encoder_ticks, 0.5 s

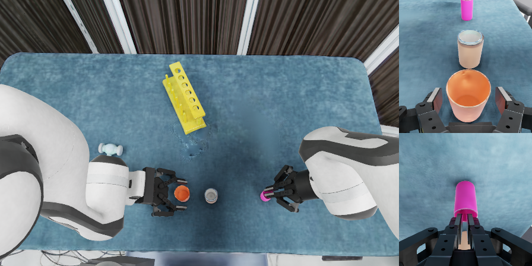R joints 16 -4 -23 -165 54 139 -15, 296 -193 73, -6 57 -82, -100 -9 1, 7. L joints 2 14 -7 -163 -99 127 132, 273 66 29, 7 -82 -57, -100 -9 0, 66. Camera 137 -12 849, 39 5 -92, 9 -100 -2
2229,1999,1791,171,2668,3626,1875,7,2068,2205,1964,188,925,3494,3551,66

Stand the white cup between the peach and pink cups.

2211,1918,1797,150,2582,3610,1963,7,2091,2141,1986,161,1000,3486,3503,66
